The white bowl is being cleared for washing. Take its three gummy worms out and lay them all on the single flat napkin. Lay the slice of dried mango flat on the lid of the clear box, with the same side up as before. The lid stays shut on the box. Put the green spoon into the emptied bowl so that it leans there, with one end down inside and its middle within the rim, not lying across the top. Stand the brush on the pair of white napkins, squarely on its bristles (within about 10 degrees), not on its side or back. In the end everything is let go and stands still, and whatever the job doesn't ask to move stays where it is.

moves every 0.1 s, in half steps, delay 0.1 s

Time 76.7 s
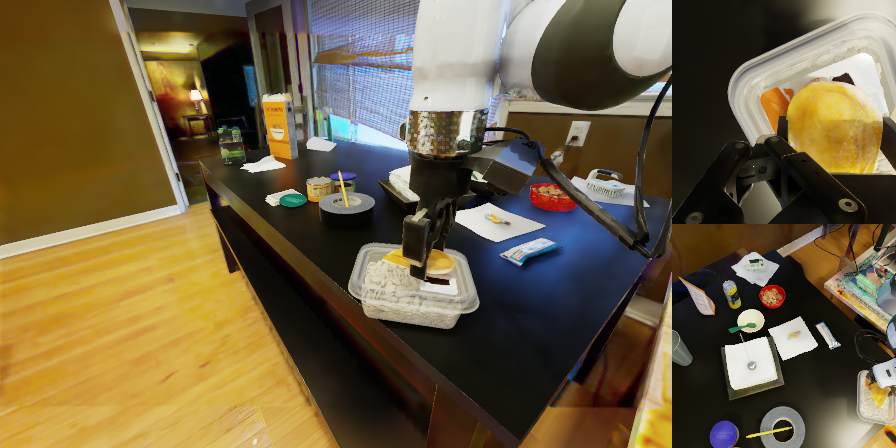C526 R533566337500600500438500422067e599409327

R476518505
R473516504
R473512504
R473512504
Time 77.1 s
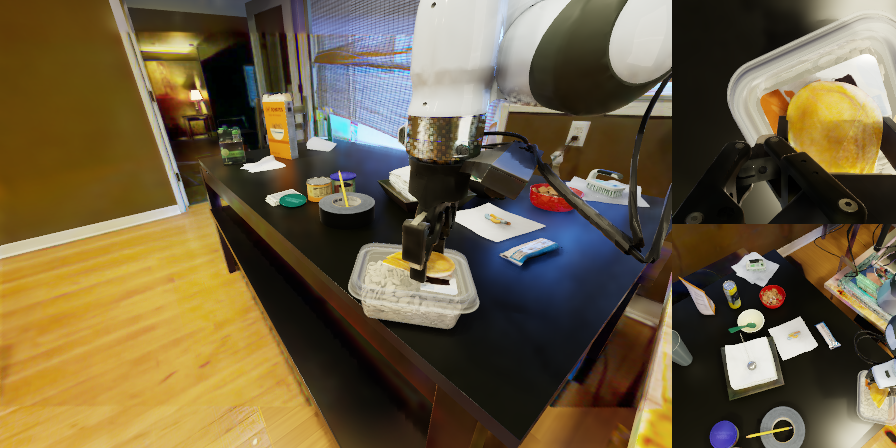C526 R533567337501600499437500422067e598410328

R475512503
R475512503
R479510502
R485508501
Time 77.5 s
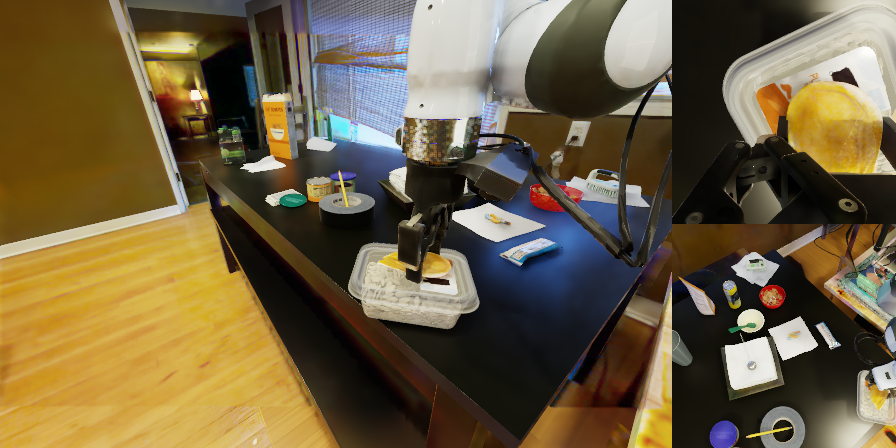C526 R531568338500600500437500422067e597410329

R492504502
hold
hold
hold
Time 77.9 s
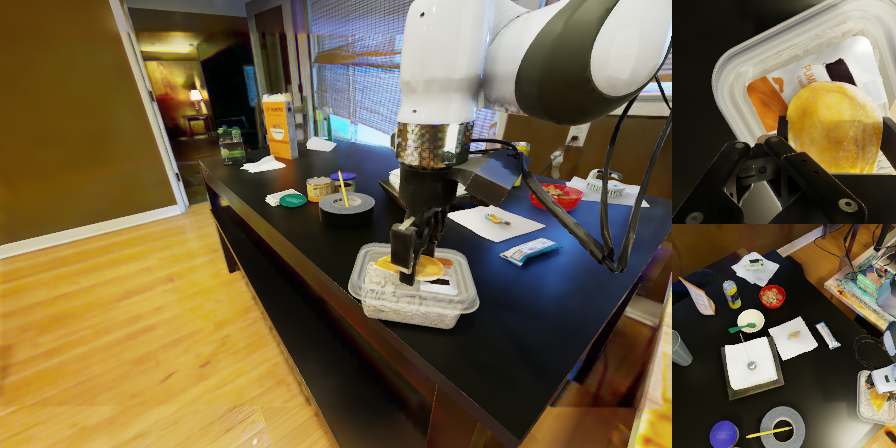C526 R529569338500600499436499423067e596412331

R503496501
R504496500
R504496500
R504496500
R504498500
R504496500
R504498500
R504498500
R504498500
R504498500
R503498501
R503498501
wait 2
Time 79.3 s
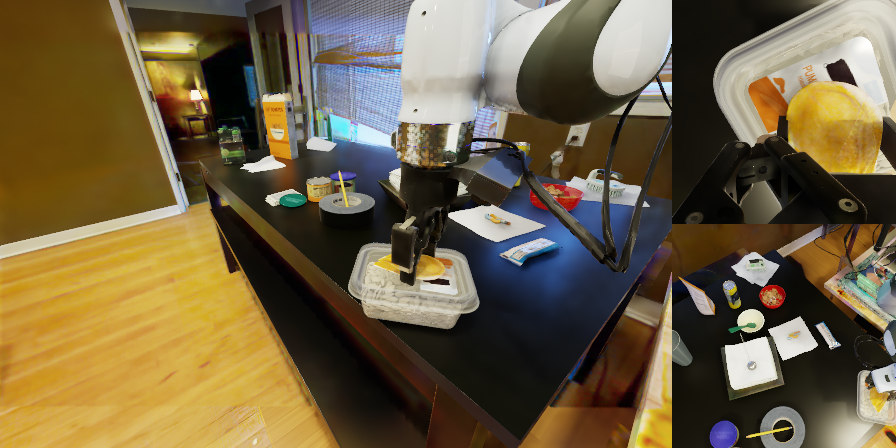C526 R529569338500600500436500423067e596412331

hold
hold
hold
R500500500500498500521
R500500500500498500521
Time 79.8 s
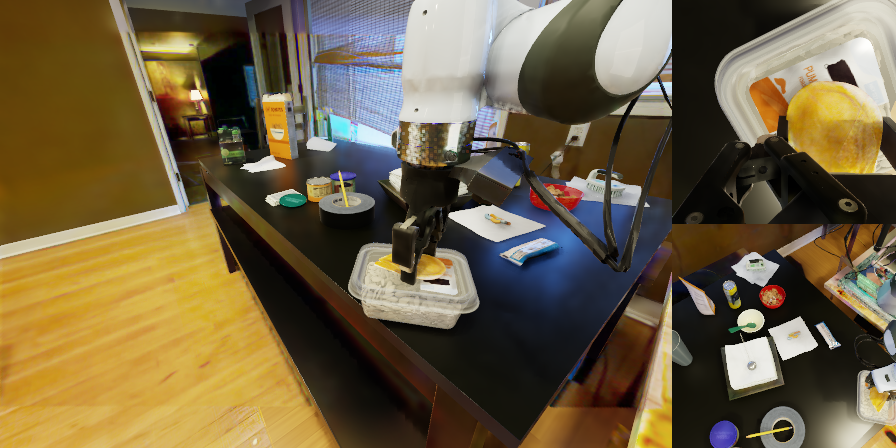C526 R530568338500600500436500423067e596411330

R500500500500498500521
R500500500500498500514
R500500500500498500505
hold
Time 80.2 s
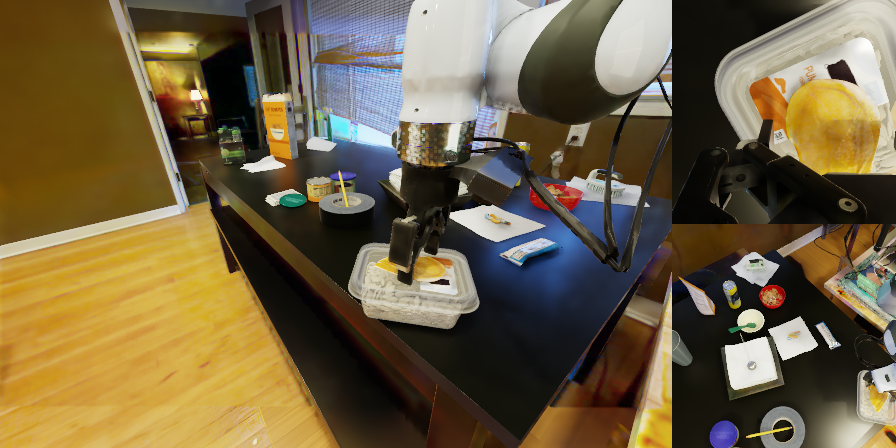C526 R530568338500600500437500423088e597411330

hold
R499482498
R499462498
R499432498
R506406499
R515388504
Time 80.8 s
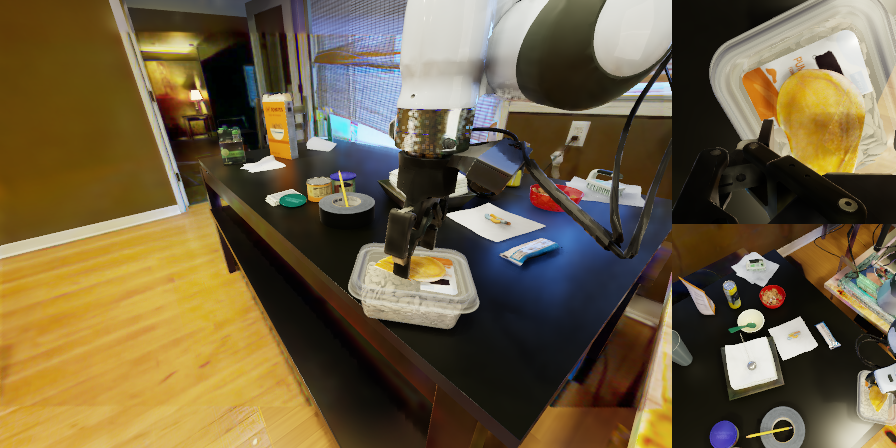C526 R527563337497600499437498423088e599409326

R520376506504500494500
R525392506505498493500
R524410504505498493500
R522444500504496494500
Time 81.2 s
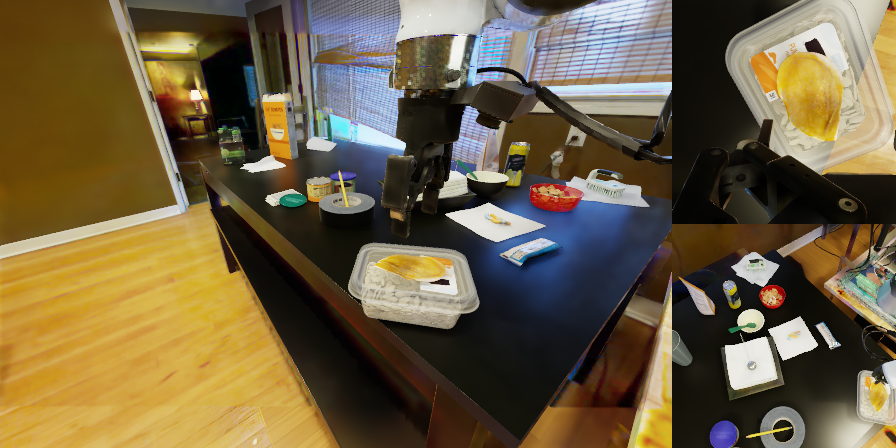C526 R527547338498600499436498423088e606402307

R516472497
R510490489
R504500485495498498500
R500502482493500499500
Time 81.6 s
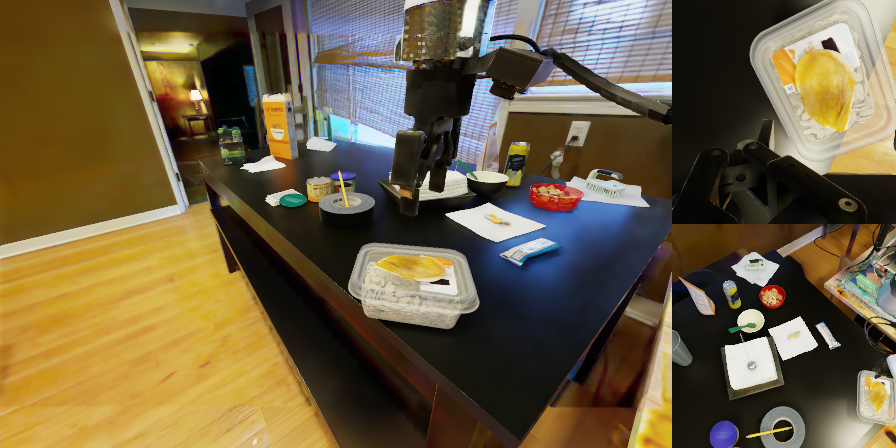C526 R529542340499600503437502423088e608400296

R497500484493500499500
R498498486495498498500
R496498491
R494496496
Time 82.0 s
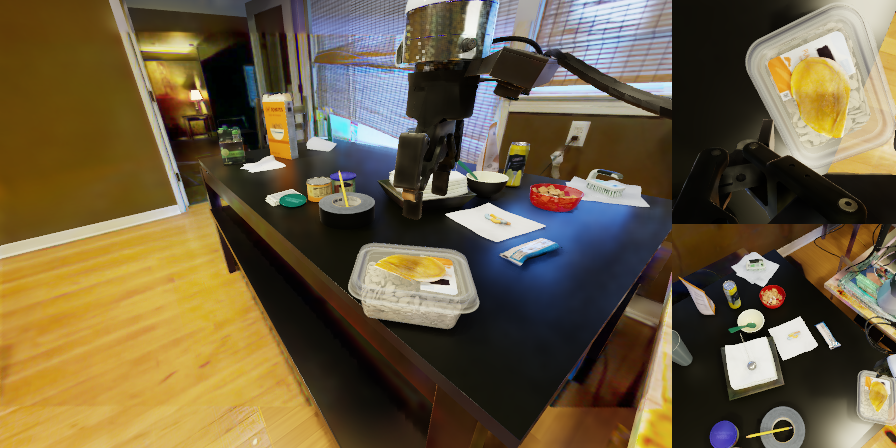C526 R530543338500600501437501422088e608400296

R494496501
R495496503
R497498504
hold
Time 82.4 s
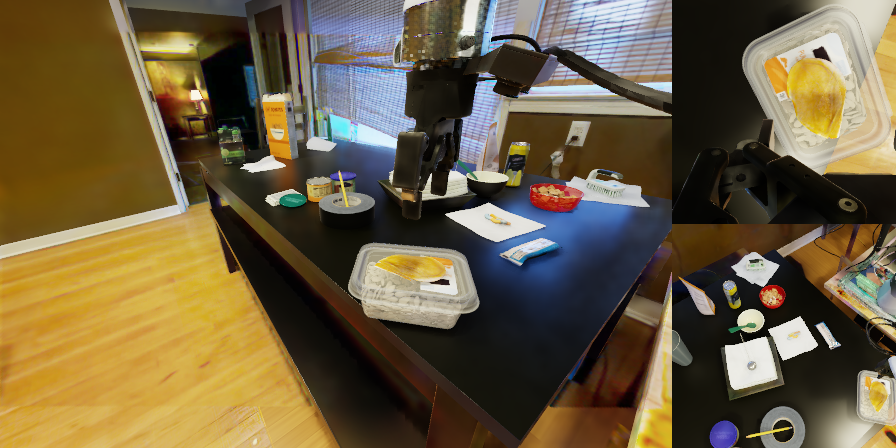C526 R529542337500600501437500422088e608400296

hold
hold
hold
hold
hold
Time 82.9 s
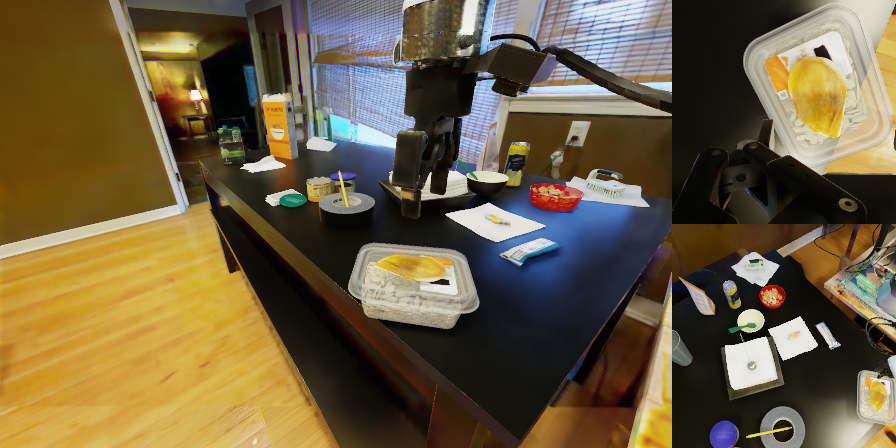C526 R529542338500600500437500422088e608400296

hold
hold
hold
hold
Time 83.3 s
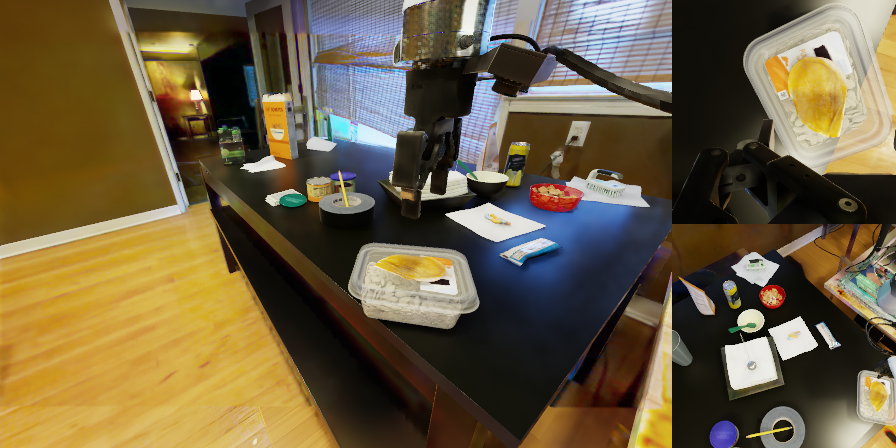C526 R529542338500600500437500422088e608400296

hold
hold
hold
hold
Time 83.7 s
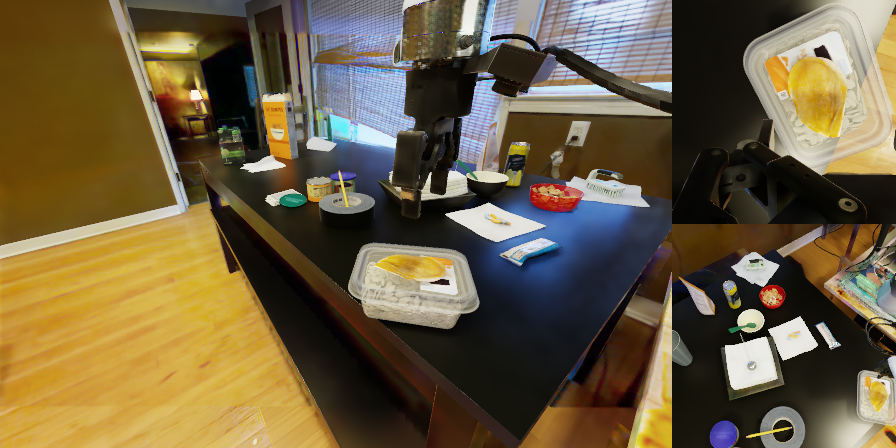C526 R529542338500600500437500422088e608400296

hold
hold
hold
hold
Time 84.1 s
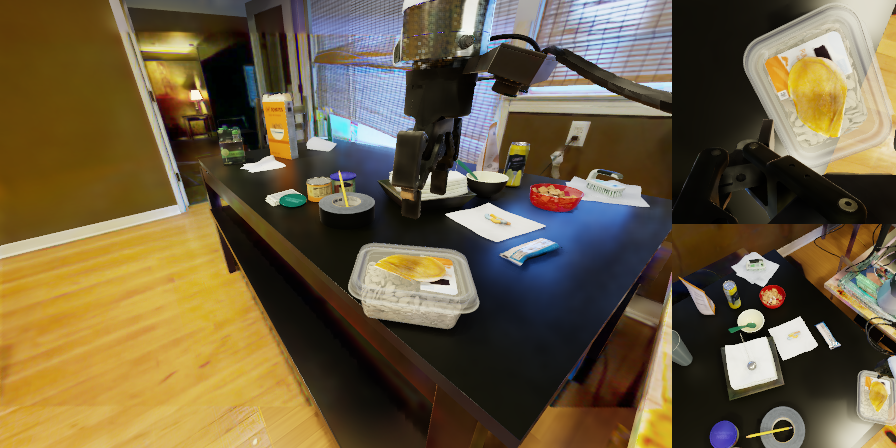C526 R529542338500600500437500422088e608400296

done
